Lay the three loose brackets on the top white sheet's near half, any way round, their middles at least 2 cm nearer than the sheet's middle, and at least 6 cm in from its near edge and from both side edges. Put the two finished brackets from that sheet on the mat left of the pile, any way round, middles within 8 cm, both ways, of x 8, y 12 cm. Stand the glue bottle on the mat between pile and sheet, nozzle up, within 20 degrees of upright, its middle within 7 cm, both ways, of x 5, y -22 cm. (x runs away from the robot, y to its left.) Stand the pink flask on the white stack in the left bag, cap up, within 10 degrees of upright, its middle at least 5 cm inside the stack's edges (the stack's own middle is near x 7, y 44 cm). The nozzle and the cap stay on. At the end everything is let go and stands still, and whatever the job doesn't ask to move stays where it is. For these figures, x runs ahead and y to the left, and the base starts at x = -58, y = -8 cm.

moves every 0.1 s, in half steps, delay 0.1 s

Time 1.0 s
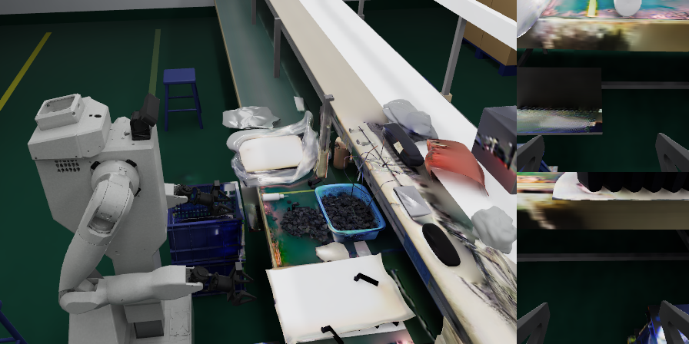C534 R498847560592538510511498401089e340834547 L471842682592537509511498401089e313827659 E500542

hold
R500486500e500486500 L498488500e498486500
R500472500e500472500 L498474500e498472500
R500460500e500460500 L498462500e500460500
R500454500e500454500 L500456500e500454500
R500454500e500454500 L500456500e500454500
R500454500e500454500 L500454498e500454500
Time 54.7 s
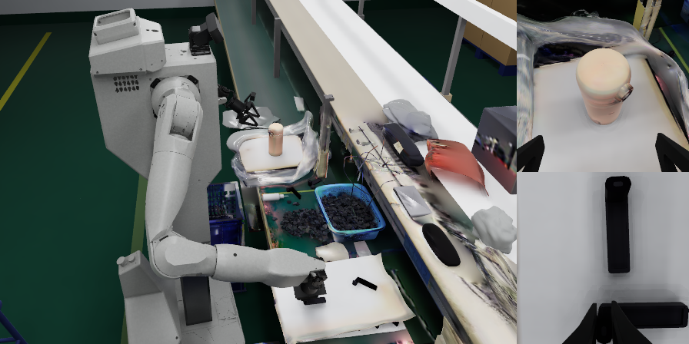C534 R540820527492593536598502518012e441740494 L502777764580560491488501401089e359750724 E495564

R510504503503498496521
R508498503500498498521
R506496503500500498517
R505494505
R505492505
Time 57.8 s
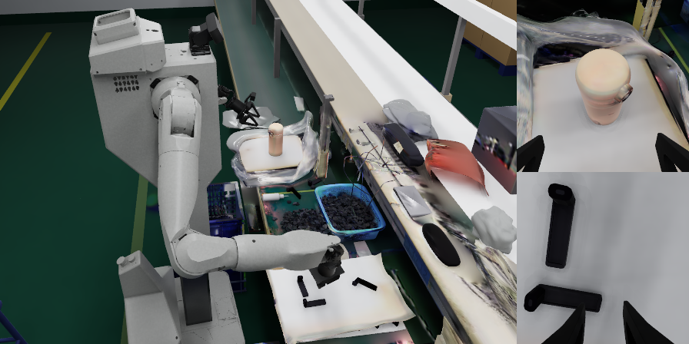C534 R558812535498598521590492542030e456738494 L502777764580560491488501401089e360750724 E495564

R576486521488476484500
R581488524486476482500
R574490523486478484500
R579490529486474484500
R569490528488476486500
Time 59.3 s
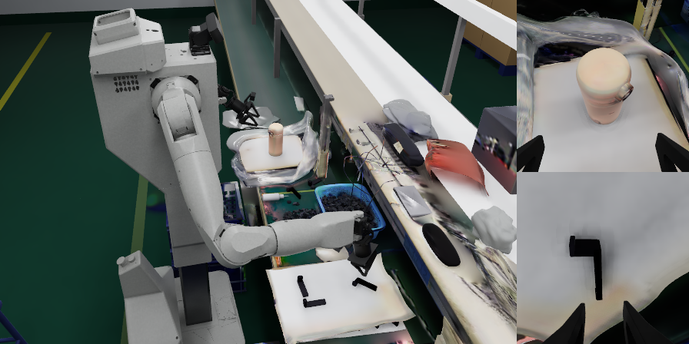C534 R596810547523597498558488580030e483744509 L502777764580560491488501401089e359750724 E495564

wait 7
R500502498501500506500
R502506498500498512500
R511518495503498523500
R516526502506498531500
R518538505504500525500
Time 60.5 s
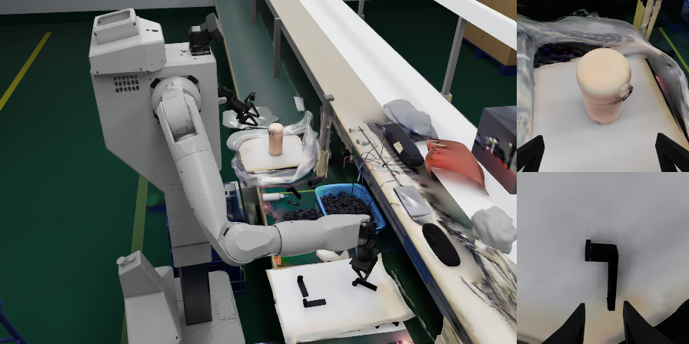C534 R595815544510599497558496582030e487745512 L502777764580560491488501401089e359750724 E495564

R519546509504500513500
R509538509503500507500
R501530506
R501512504502500500469e507490497
R503500505502500498469e503488492
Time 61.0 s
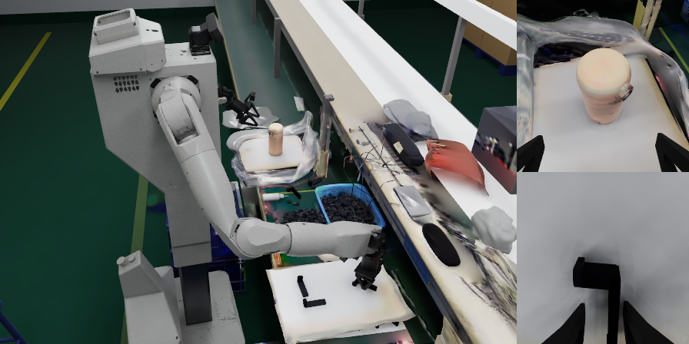C534 R596825545499600499558502582024e494747521 L502777764580560491488501401089e359750724 E495564

R506490499500502498483
R504492499500502498494
R502496502500502498494
R500496500500502500494
hold
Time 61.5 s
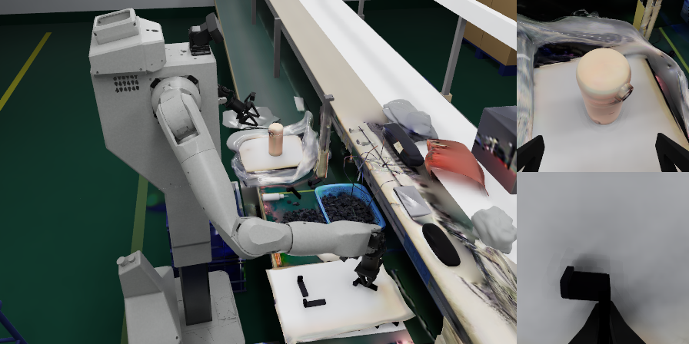C534 R597825546500600499557501582006e494746520 L502777764580560491488501401089e359750724 E495564

R500496500
R502496502
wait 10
R498484500
R496470499
R484448512500496498494
R471436522
R442456554500492500494
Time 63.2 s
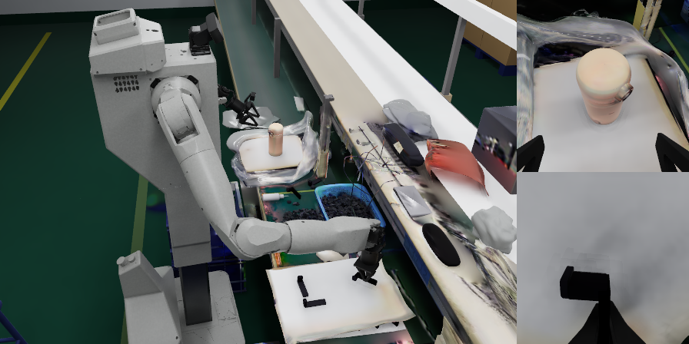C534 R595818549500600500557500582006e493745518 L502777764580560491488501401089e359750724 E495564

R420480581500488502494e464496471
R403494601500484502494e463500476
R397496609500482502494
R404490603500484500494
R406488604500486500494
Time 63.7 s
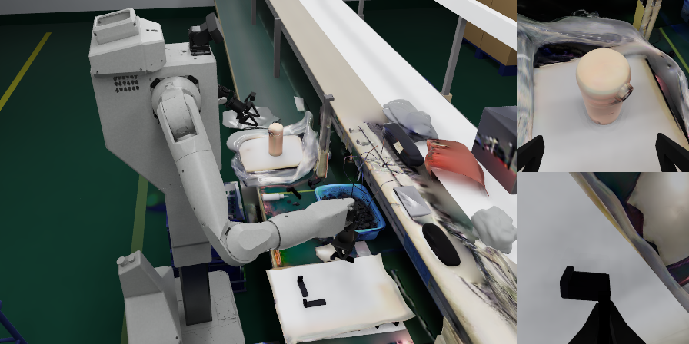C534 R576812569500600500549500587006e485745512 L502777764580560491488501401089e359750724 E495564

R410488608500486500494
R411488612500486500494e494512515
R414492619502486500494e505514525
R426490619500488500494
R444488625502490498494
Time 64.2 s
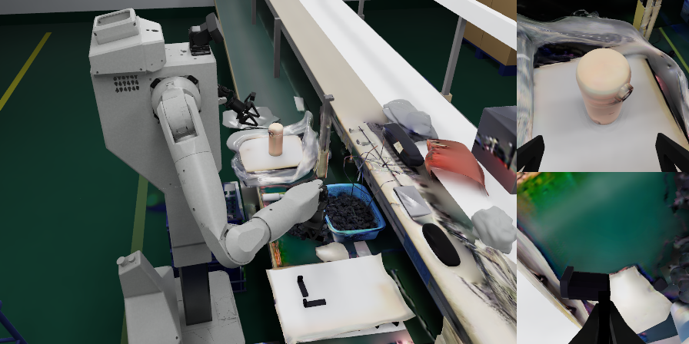C534 R552812596499600499538501592006e481750516 L502777764580560491488501401089e359750724 E495564

R450488634502490498494
R452494641502492498494e534526576
R451500644504494501494e541522583
R470494639502494498494
R482492639
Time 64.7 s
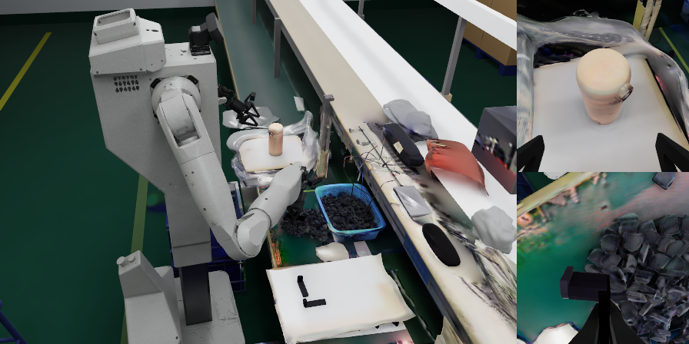C534 R537813627498600499532502595006e486759533 L502777764580560491488501401089e359750724 E495564

R475496646502496498494
R462502650502494500494e541510611
R460504652e545500611
R470500649502494498494
R483492647
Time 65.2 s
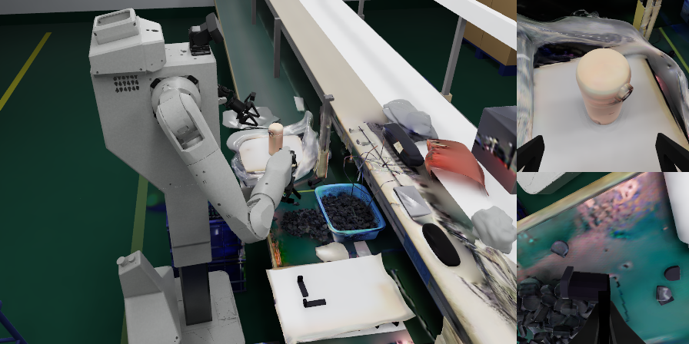C534 R529816659498600498529503596006e492764559 L502777764580560491488501401089e359750724 E495564

R472494650503496496494
R464516638e520488616
R464536626502494500494e515484607
R483552574
R505554537
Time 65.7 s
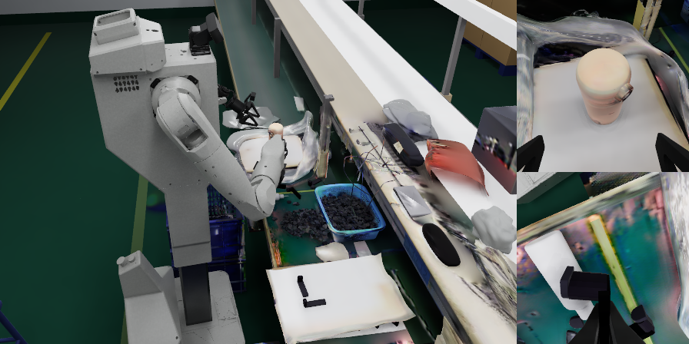C534 R521821691500600500526500597006e495763584 L502777764580560491488501401089e359750724 E495564

R506552503
R503540492
R496516497500500500521e506494499
R498504500500500500521e508492497
R502498498498498500517
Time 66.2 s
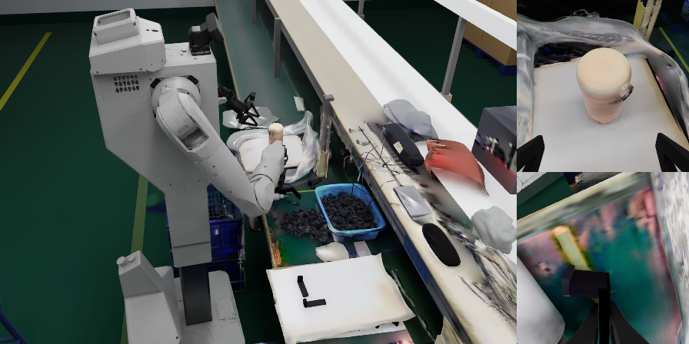C534 R522831693500600499526501596016e494764589 L501777764580560491488501401089e359750724 E495564

R508492501
R506492503
R502496500
hold
hold
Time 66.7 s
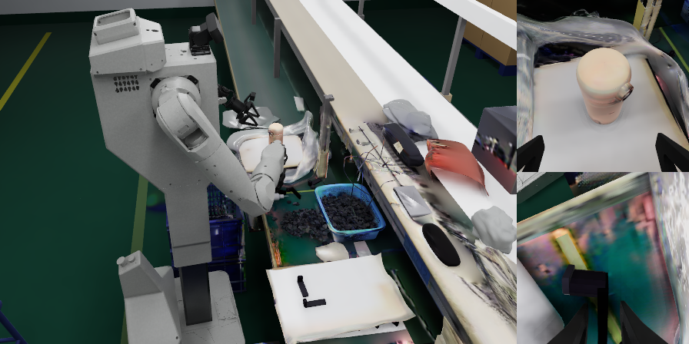C534 R522831693500600499526501597025e495763589 L501777764580560491488501401089e359750724 E495564

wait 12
R500482500
R500468500
R508438503502504500500
R519412509504508501500
R560430515505524505500e543468510
R593456526507538509500e544464529
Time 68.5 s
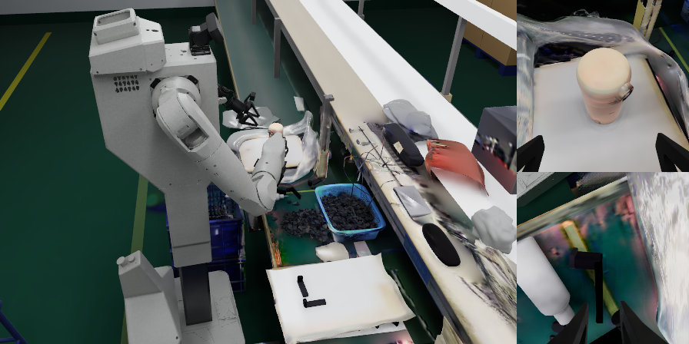C534 R523819695498600501530500596025e497761590 L501777764580560491488501401089e359750724 E495564

R627482531506550511500
R638494538508556511500
R614504539508550513500
R593502542508542513500
R560498535507528509500e521462550
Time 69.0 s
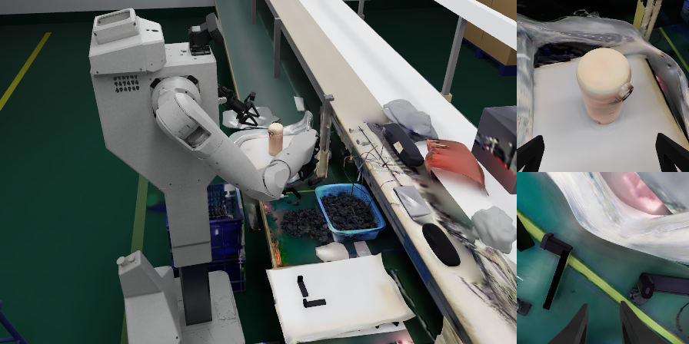C534 R557817701489599511570499572025e505753602 L502777764580560491488501401089e359750724 E495564

R537496524503518505500e520470531
R517492510500508502500
R512494502
hold
hold
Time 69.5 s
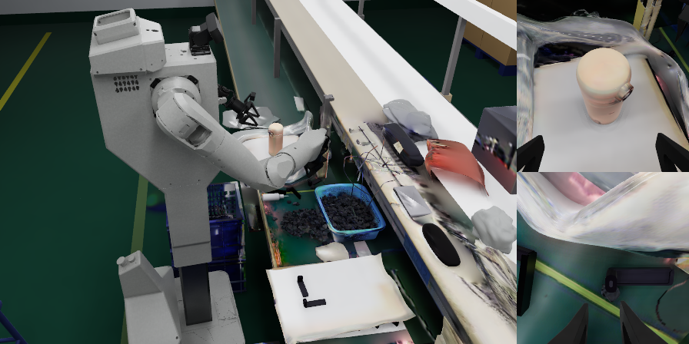C534 R561817705487598514575500566025e507749608 L502777764580560491488501401089e359750724 E495564

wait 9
R503508507502498500505
R505518511502498500505
R502540514
R495550523
R491540521
